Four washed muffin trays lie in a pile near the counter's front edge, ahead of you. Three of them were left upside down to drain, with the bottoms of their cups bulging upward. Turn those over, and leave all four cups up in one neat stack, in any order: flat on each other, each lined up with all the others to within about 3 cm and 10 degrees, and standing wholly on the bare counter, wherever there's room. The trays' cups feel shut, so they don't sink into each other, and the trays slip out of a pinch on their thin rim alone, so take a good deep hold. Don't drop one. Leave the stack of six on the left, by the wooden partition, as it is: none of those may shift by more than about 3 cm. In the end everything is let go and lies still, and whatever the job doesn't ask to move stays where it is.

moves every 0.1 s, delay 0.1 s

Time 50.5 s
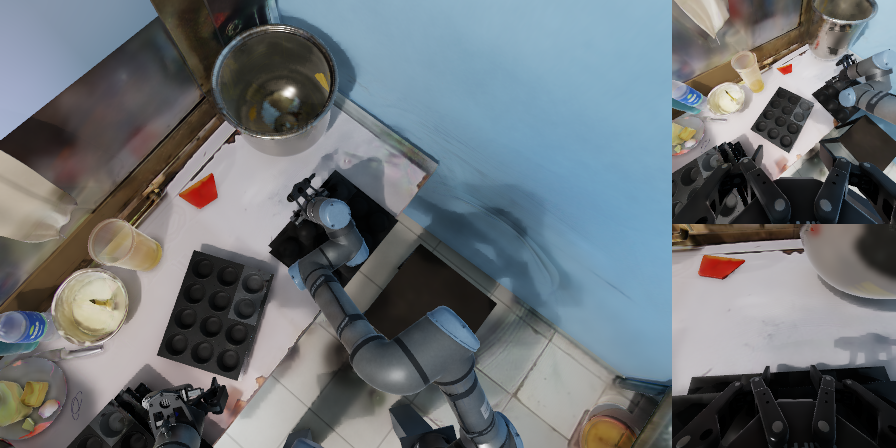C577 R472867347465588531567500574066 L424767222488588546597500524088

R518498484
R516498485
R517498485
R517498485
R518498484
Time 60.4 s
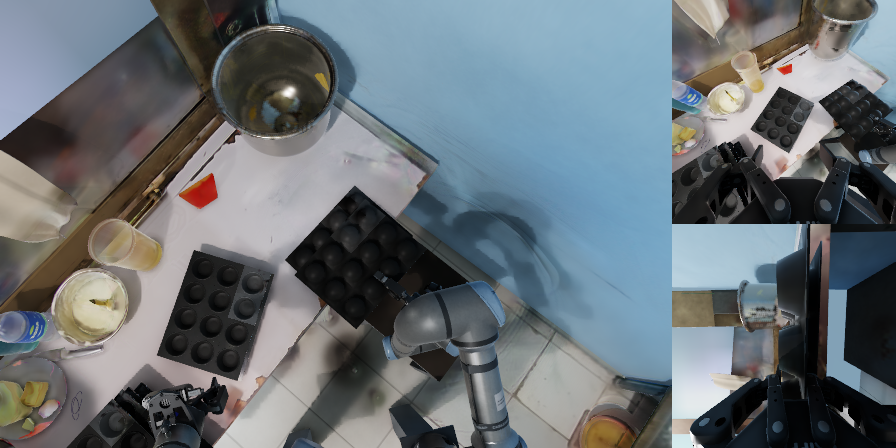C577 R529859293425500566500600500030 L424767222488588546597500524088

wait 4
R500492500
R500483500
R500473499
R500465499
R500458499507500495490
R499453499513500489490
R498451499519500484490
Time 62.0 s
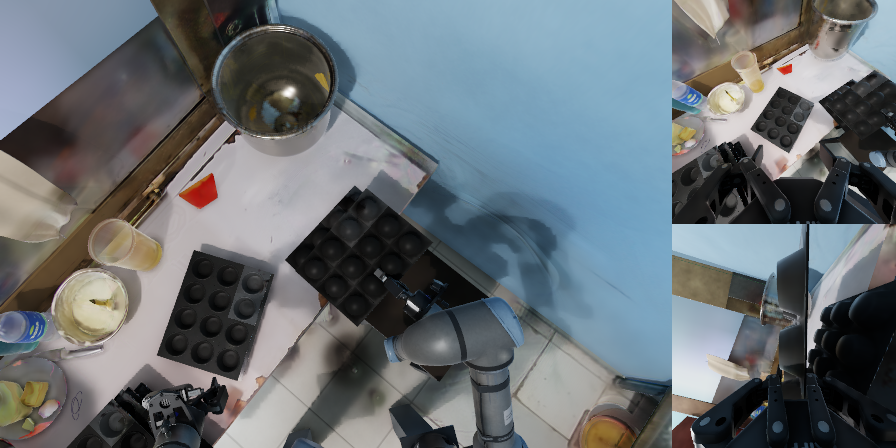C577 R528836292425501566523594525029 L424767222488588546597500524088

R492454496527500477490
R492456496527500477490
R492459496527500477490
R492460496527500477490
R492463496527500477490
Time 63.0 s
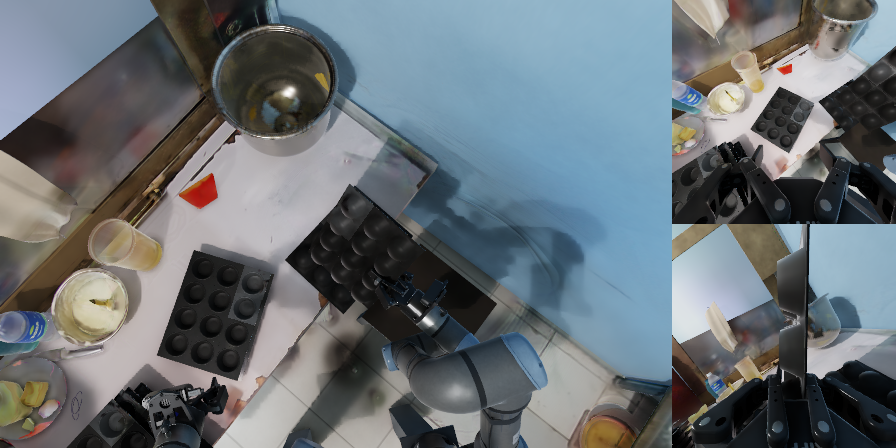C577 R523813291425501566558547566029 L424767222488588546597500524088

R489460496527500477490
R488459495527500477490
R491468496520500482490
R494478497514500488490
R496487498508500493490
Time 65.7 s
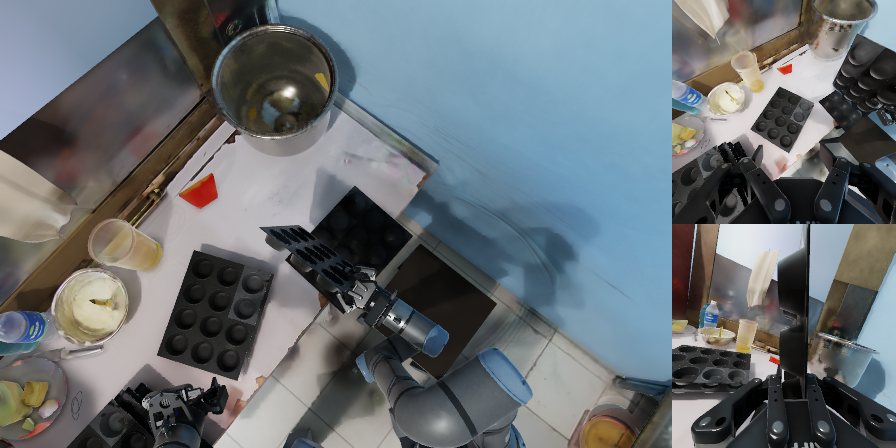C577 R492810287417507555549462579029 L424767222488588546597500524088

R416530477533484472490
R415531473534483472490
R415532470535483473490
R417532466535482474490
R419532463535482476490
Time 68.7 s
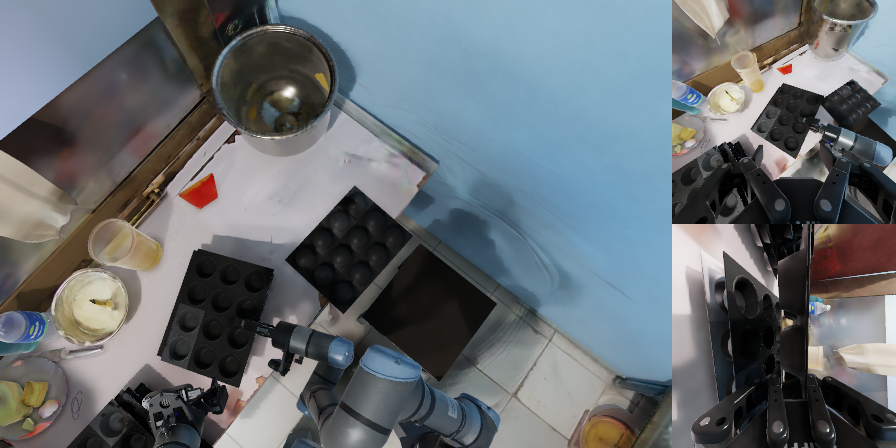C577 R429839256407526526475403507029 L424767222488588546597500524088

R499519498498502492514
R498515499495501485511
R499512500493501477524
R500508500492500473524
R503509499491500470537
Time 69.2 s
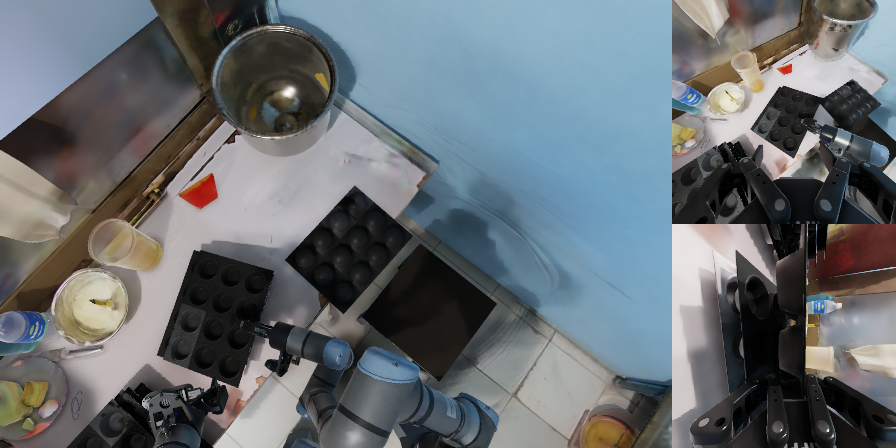C577 R429844256412539526463408511041 L424767222488588546597500524088

R504506498491500469527
R502507499490500468533
R498507500490500468529
R500508500490500468523
R502509499490500468519
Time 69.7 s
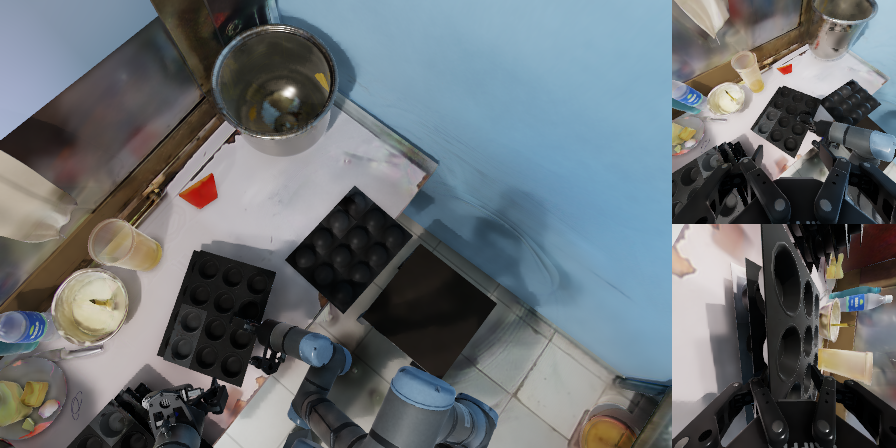C577 R428847256430568521435426519079 L424767222488588546597500524088

R509509497491500471508
R515508495492500474505
R516506494494500480500
R507504497496500487500
R498502500498500492500
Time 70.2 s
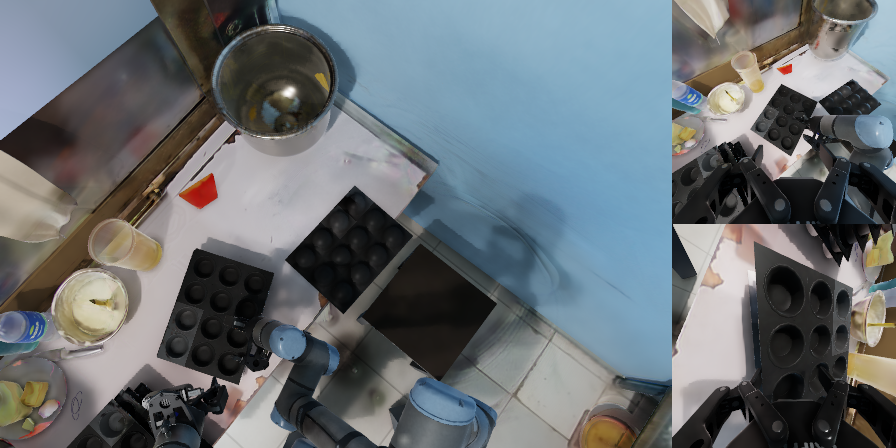C577 R431850255451586515418448525087 L424767222488588546597500524088

R488501503499500496500
R482500505
R485501505
R490501503
R506491498500500501500
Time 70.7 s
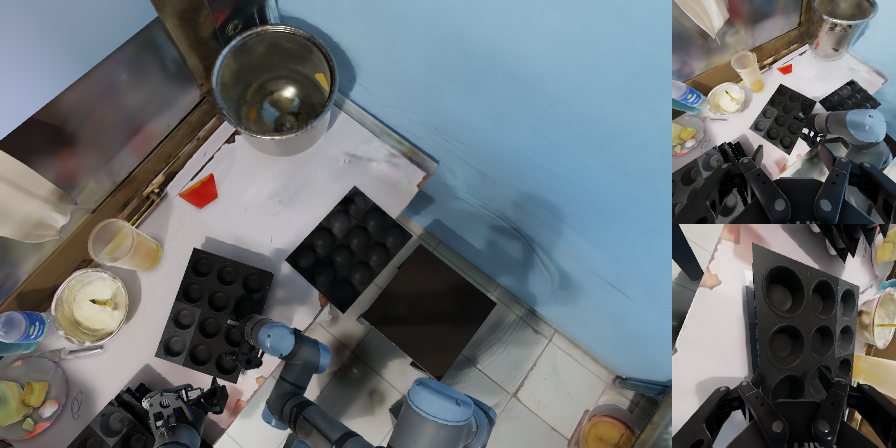C577 R427850256453587514416451525087 L424767222488588546597500524088

R521481494501500503500
R523478493498506506500
R521477494494511508500
R515480496491517509492
R510483497488520510492
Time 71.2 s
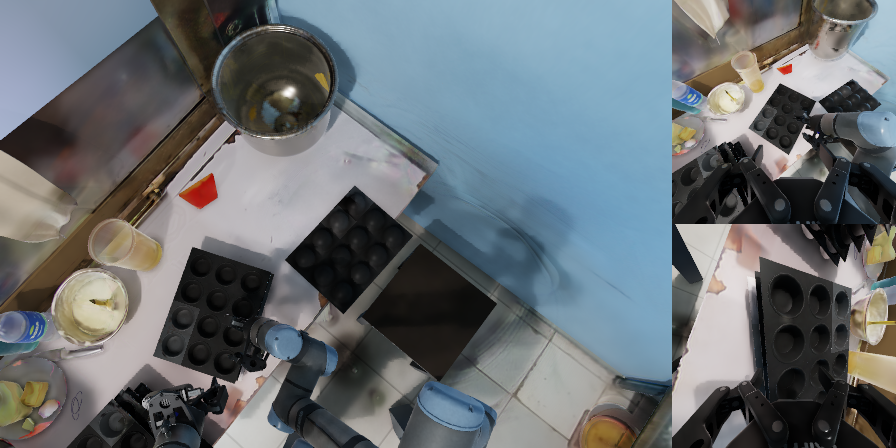C577 R432845255450585515420448530087 L424767222488588546597500524088

R507484498487522510488
R506484498486523510488
R506485498486523510490
R505485498486523510491
R505485499486523510490
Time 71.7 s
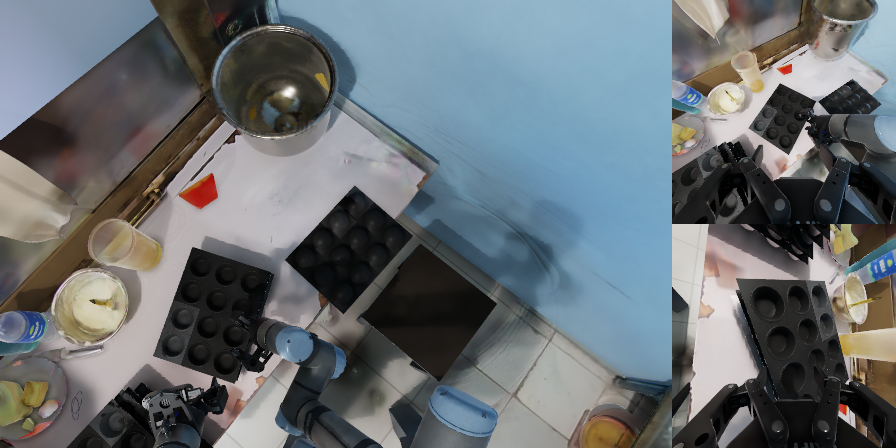C577 R434840254445582516436446555075 L424767222488588546597500524088

R505485499486523510491
R504488499489518508494
R504492499493512505500
R503495499496507503500
R502498500498504501500
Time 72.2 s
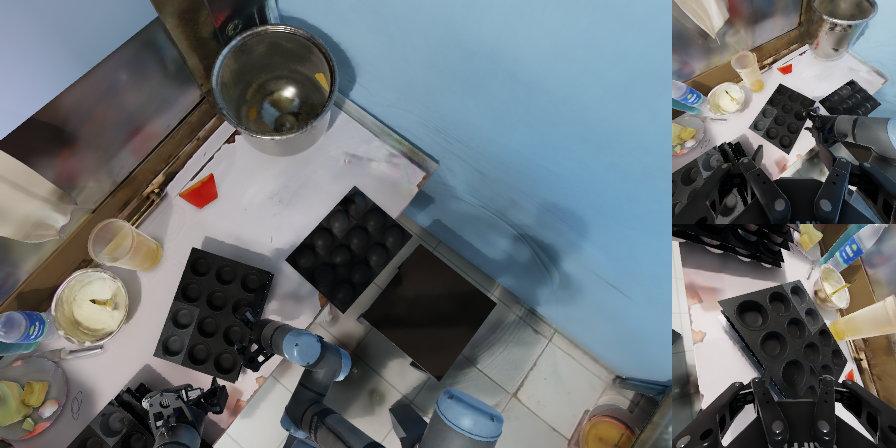C577 R434836254441579517452449571065 L424767222488588546597500524088

R502499500
hold
hold
hold
hold
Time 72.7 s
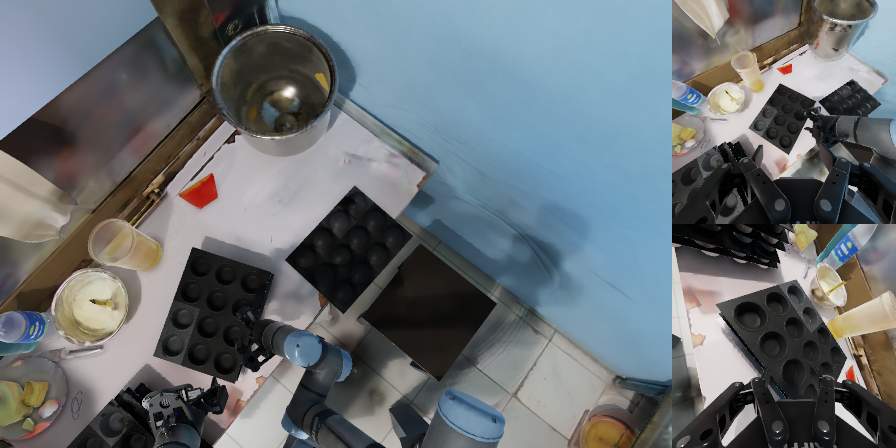C577 R435836254441579518454449573065 L424767222488588546597500524088

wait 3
R500500501
R502501504498502502500
R506503510496506503500
R511505516493511506500
R518509523490516507500
R524511530487521509500
R530513535485526511500
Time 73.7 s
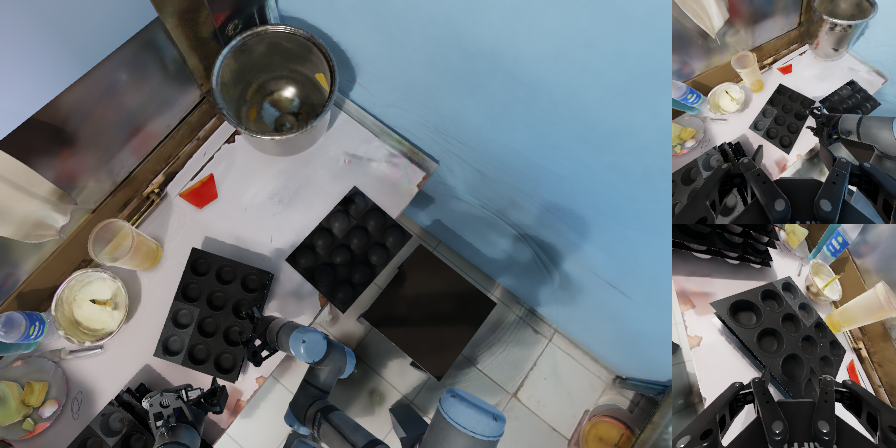C577 R438837258439577519463452580065 L424767222488588546597500524088

R536514540482529514500
R543515544480533516500
R549516546478535518500
R556516548476538520500
R562516548474540522500
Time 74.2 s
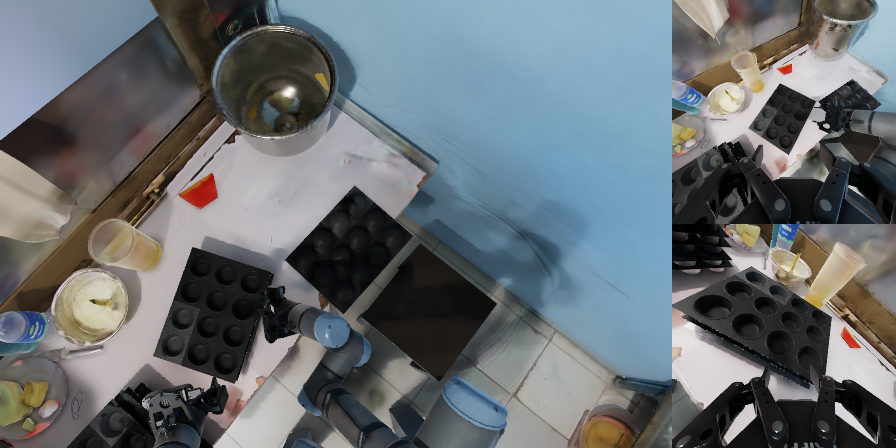C577 R450841271435572524498467594065 L424767222488588546597500524088

R567515547473541523500
R572514545472541525500
R577514543471542527500
R581513539471541528500
R584511535471541529500
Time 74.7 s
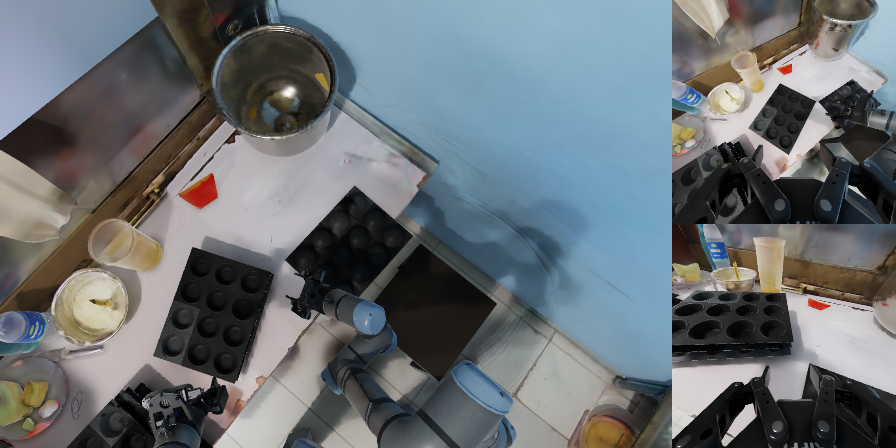C577 R471846285430563534544500590065 L424767222488588546597500524088

R586510530471540530500
R586508525472539530500
R586507519473537531500
R585505514474535531500
R582504509475533530500
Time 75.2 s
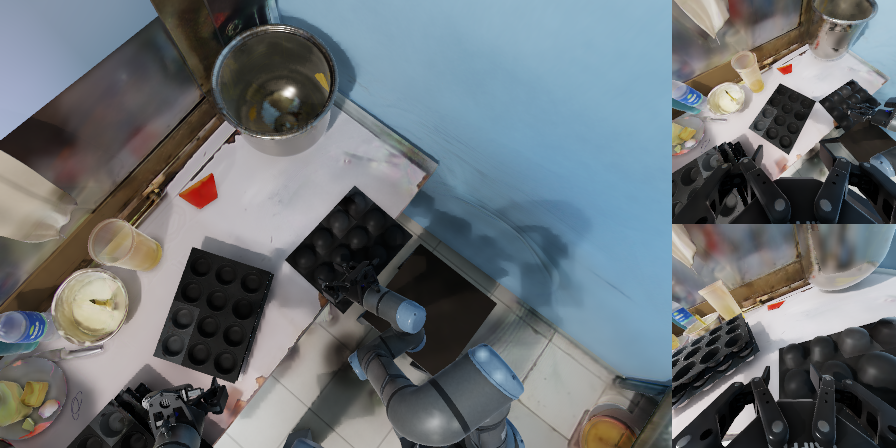C577 R496848293429553546569540560065 L424767222488588546597500524088

R579503505477530530500
R574502501478528528500
R569501498480526527500
R563500495482523525500
R556500494484520523500
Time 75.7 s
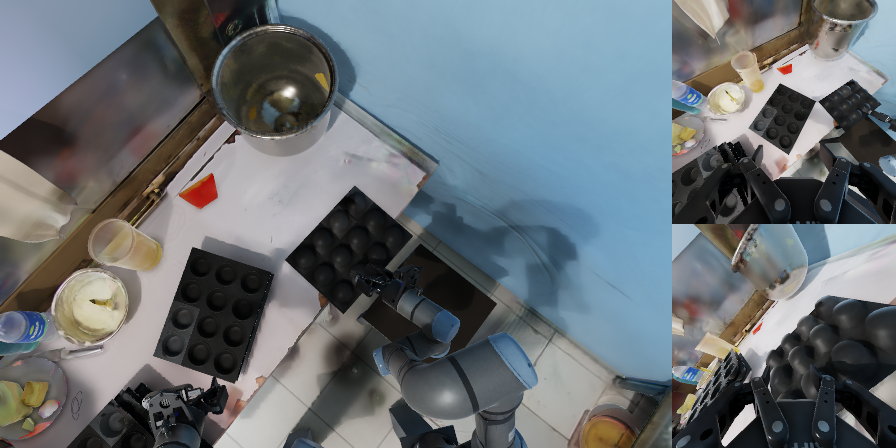C577 R519849295430544556566571526065 L424767222488588546597500524088

R548499493487517520500
R540499493489514517500
R532499494491511514500
R523500495494508510500
R515500497496505507500
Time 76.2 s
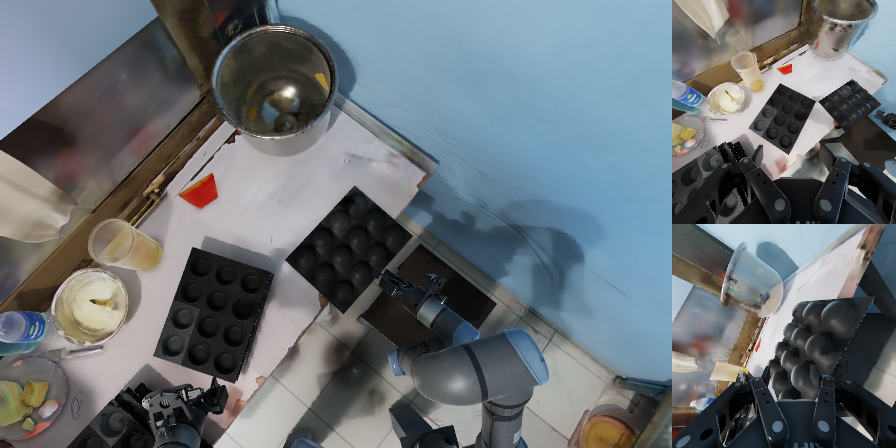C577 R531848293432539562554584507065 L424767222488588546597500524088

R508501498498503504500
R504501499
R502501499
hold
hold
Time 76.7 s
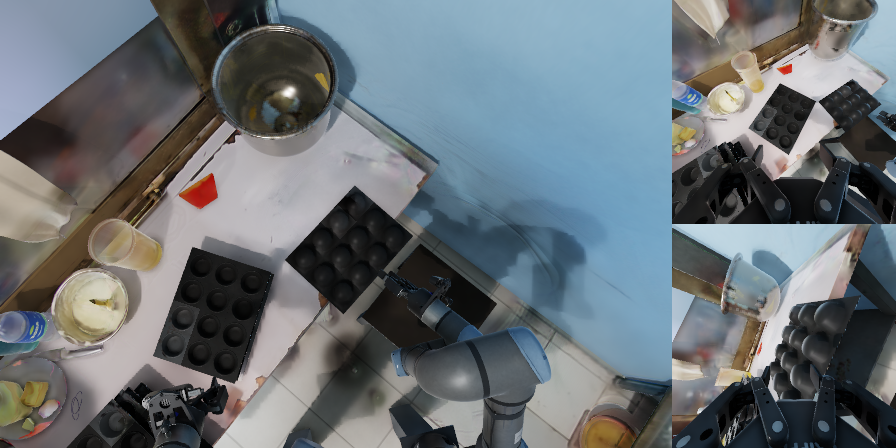C577 R533848292432537563551586504065 L424767222488588546597500524088

hold
hold
hold
R500505500499501505500
R500511500499502510500
R500514500499502513500
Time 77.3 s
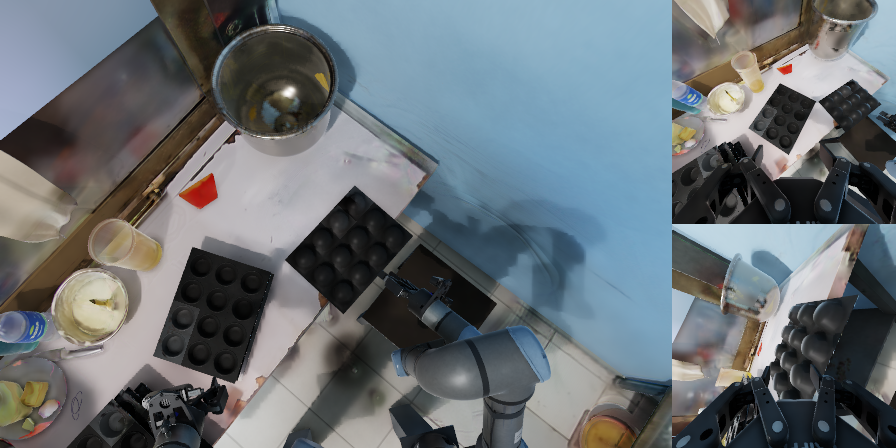C577 R534849292432536563549587503065 L424767222488588546597500524088

R500518500499503516500
R500520500499503518500
R500520500499503518500
R500520500499503519500
R500521500499503520500
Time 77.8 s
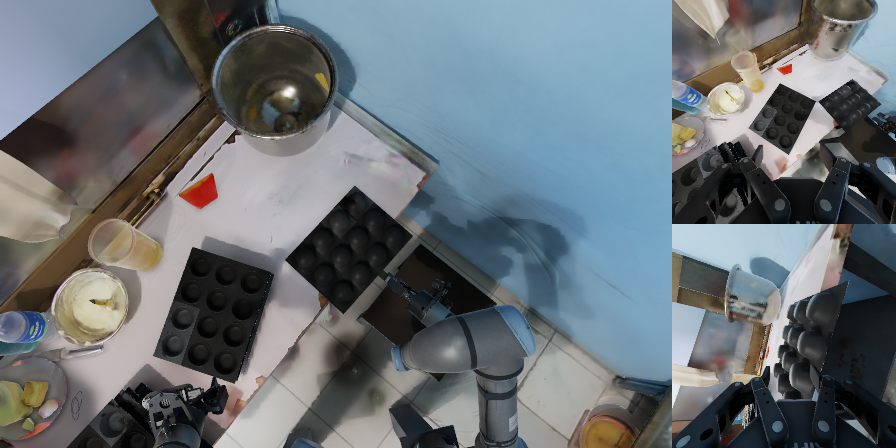C577 R534855292428525565533594501065 L424767222488588546597500524088

R500520500499503519500
R500521499499503519500
R500521499499503520500
R500520499499502518500
R496517503499501515490
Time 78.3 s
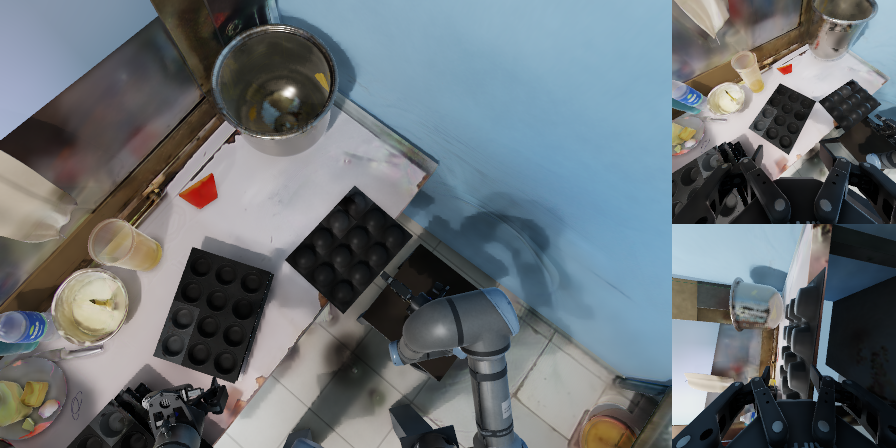C577 R534861292427511567513599498065 L424767222488588546597500524088

R492514507500500511490
R488511511501500508490
R484509514502499507490
R483509515502499506500
R486507513502499504500
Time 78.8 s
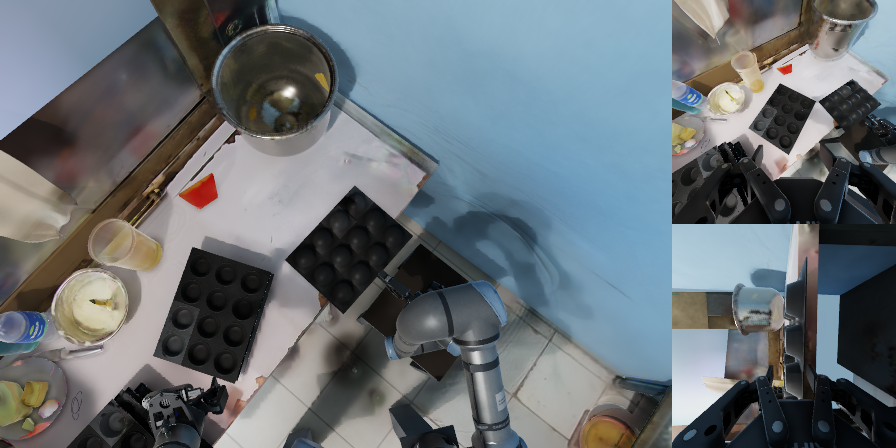C577 R531865295426503567503600499055 L424767222488588546597500524088

R485505513501500503494
R485503514501500502494
R483502515500500501494
R482501517
R482501517
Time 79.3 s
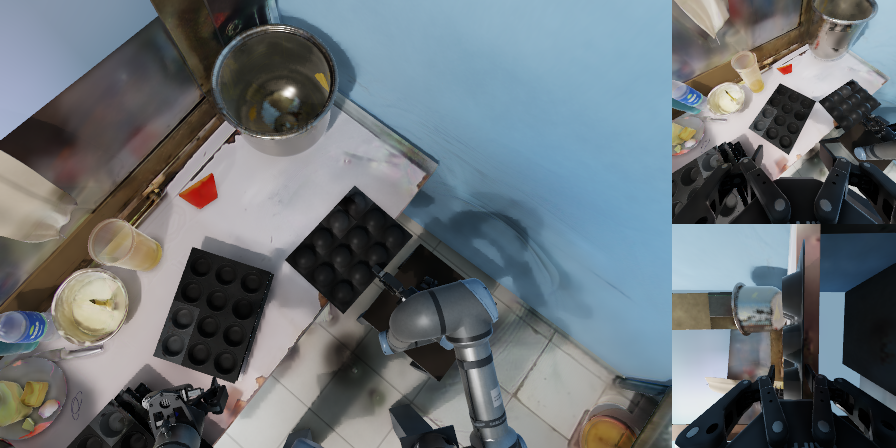C577 R526866299426500567500600500049 L424767222488588546597500524088

R481500517
R482500516
R485499514
R487498512
R491498509501500500460
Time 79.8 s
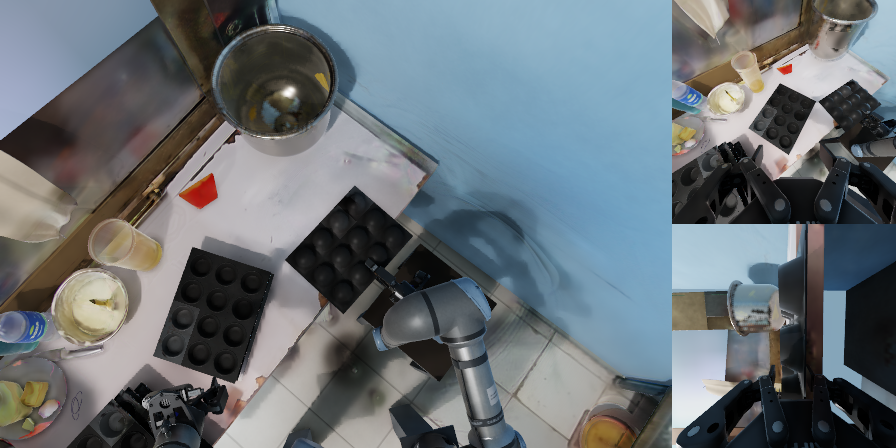C577 R521867303426501567500600499049 L424767222488588546597500524088

R494498506501500500460
R496498504501500500460
R498498503
R499499502500500500464
R499499501500500500470
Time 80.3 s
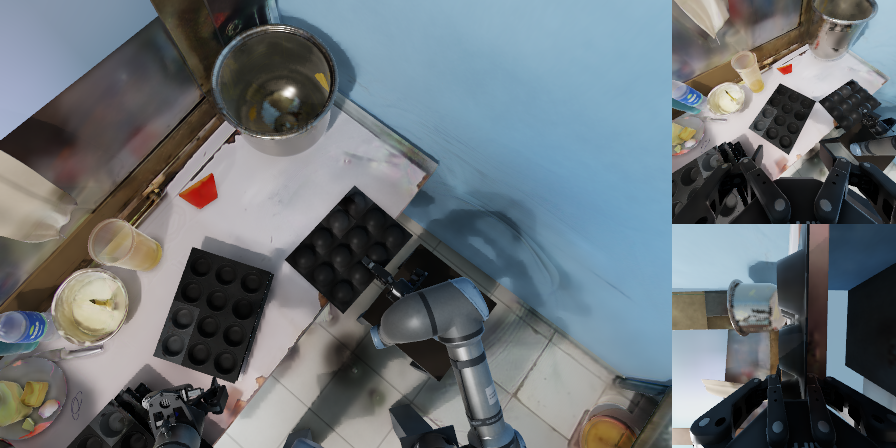C577 R520866305426500567500600500030 L424767222488588546597500524088

R500500501500500500470
R500500500500500500470
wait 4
R500491500
R500483500
R500472500
R500465500
R499458500506500494490
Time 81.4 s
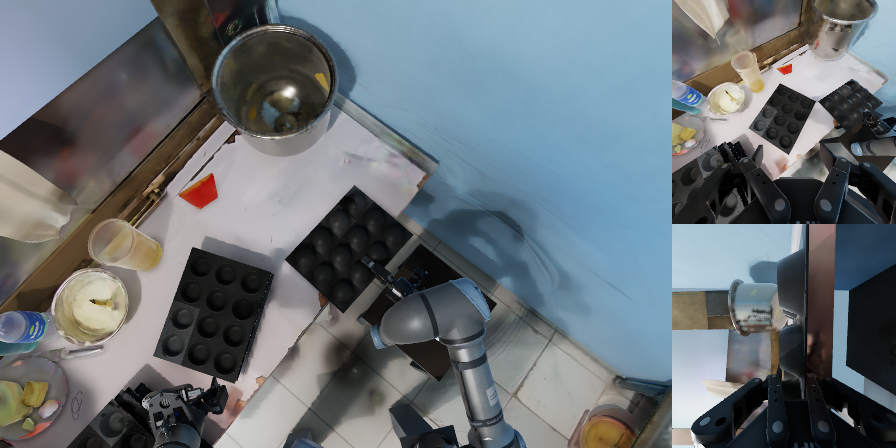C577 R520862305426500567500600500029 L424767222488588546597500524088

R499454499512500489490
R497451498518500484490
R497450497522500480490
R495450496524500478490
R494451496526500477490
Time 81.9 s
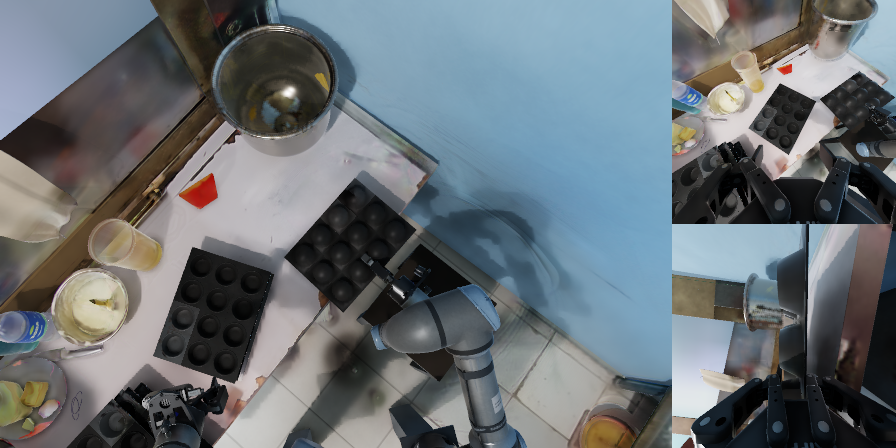C577 R519848305426501567514598515029 L424767222488588546597500524088

R494452495526500477490
R493453495526500477490
R493455495526500477490
R492456495526500477490
R492458495526500476490
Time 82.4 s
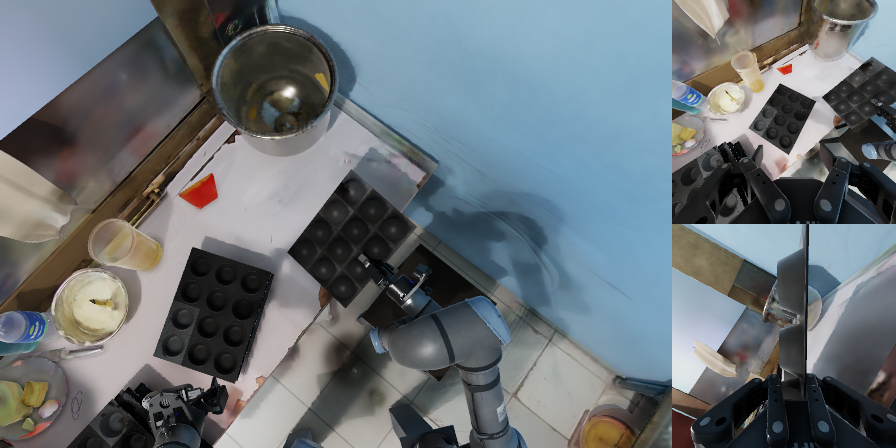C577 R517835303426500567537584540029 L424767222488588546597500524088

R492460494526500476490
R492463494526500476490
R493466494526500476490
R493469495526500477490
R494472495526500477490
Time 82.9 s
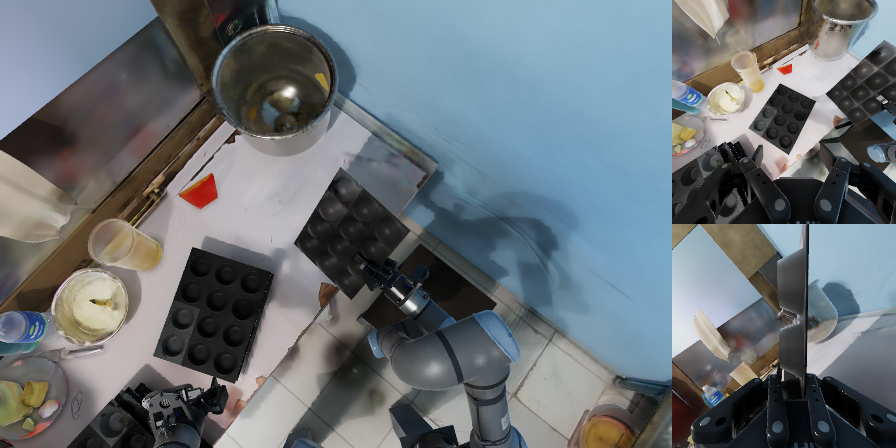C577 R514824302426501567555559560029 L424767222488588546597500524088

R494474496526500477490
R494475496526500477490
R493472495526500476490
R492468495526500476490
R493474495520500482490
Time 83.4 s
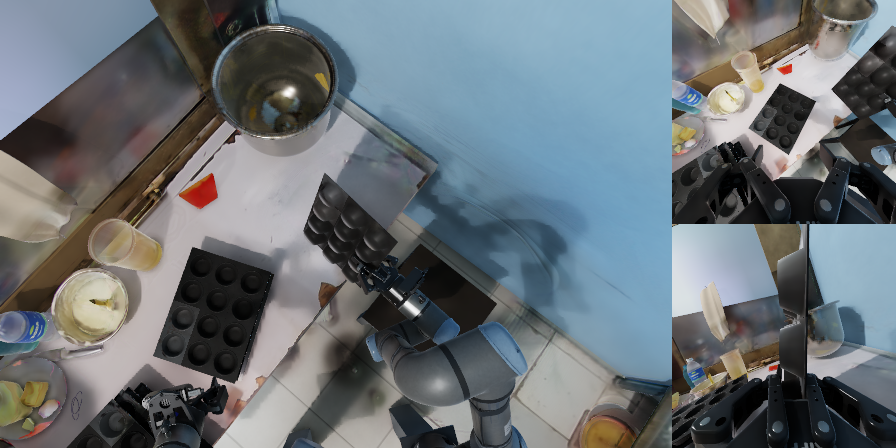C577 R512816301426501567565526571029 L424767222488588546597500524088

R495481496514500488490
R497489497508500493490
R499494498504500497490
R500497499
R501498499
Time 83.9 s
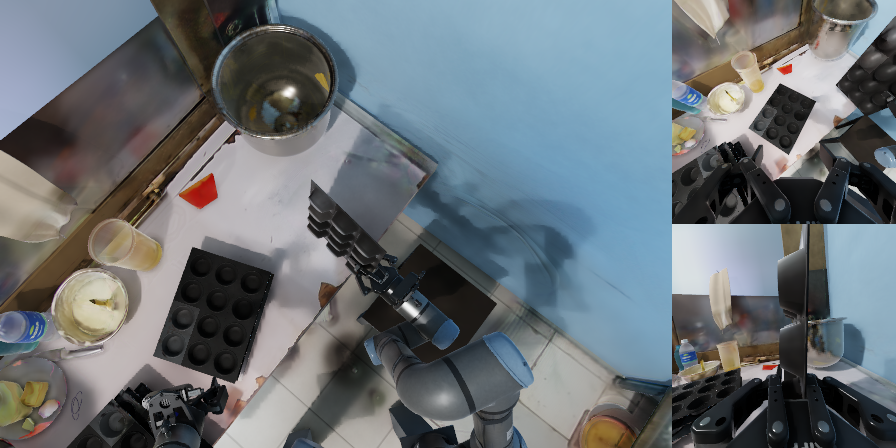C577 R511811300426501567567511574029 L424767222488588546597500524088

hold
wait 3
R499500500500500500490
R494501499502499498490
R487502498504498495490
R479503497507497491490
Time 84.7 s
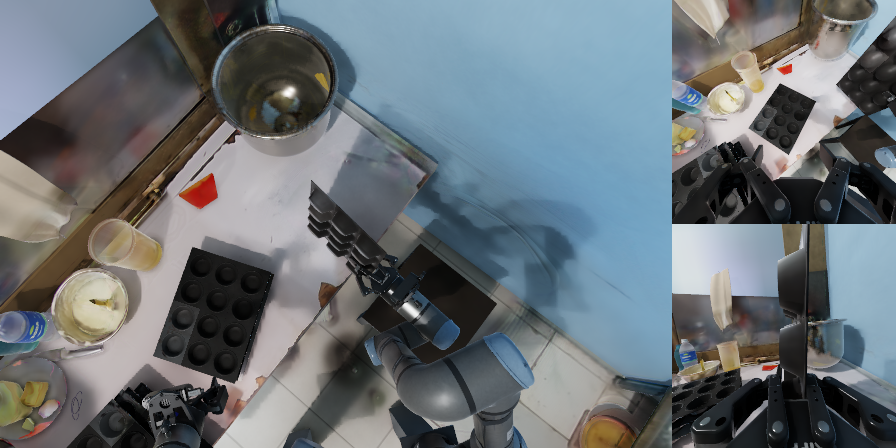C577 R510811300426500567567509574029 L424767222488588546597500524088

R470505496510495488490
R462506494513494484490
R453506491516493482490
R446507488519491479490
R439508485522490477490
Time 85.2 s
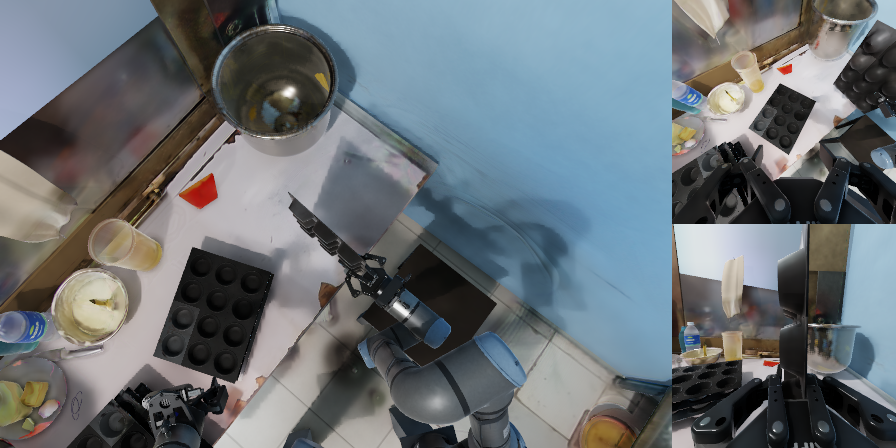C577 R500813298422503563562490578029 L424767222488588546597500524088

R434510481524489475490
R430511477527487473490
R427511474529486472490
R424512470531485472490
R423512466533484472490
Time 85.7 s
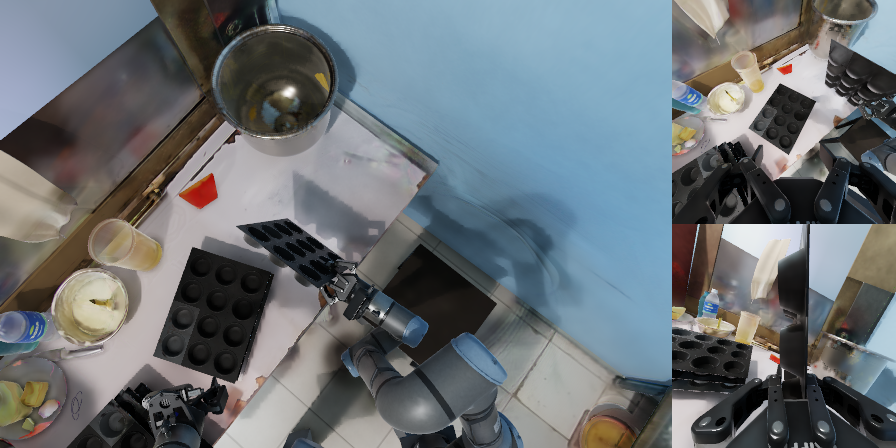C577 R480816291416509554545454577029 L424767222488588546597500524088

R422512462534483472490
R423512459535483473490
R425512457535482474490
R428512455535482475490
R431512454534482477490
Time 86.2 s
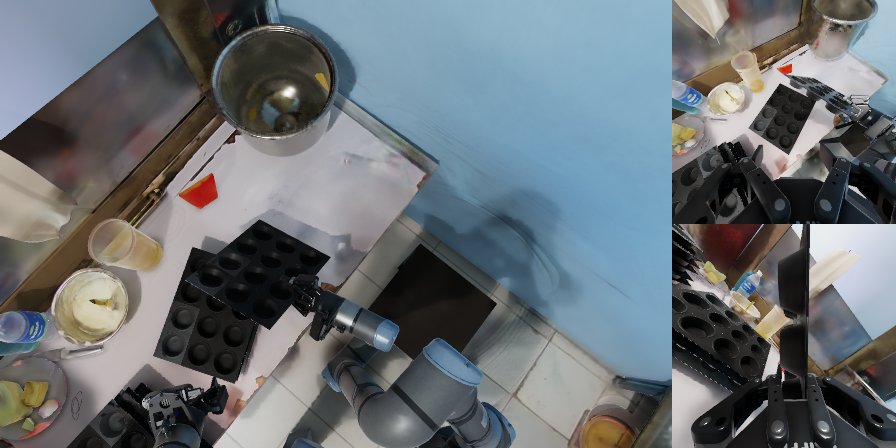C577 R457819279411516543514420559029 L424767222488588546597500524088

R435512453533482478490
R440511454532482480490
R445510456530483482490
R451509459528484484490
R458508462524486487490
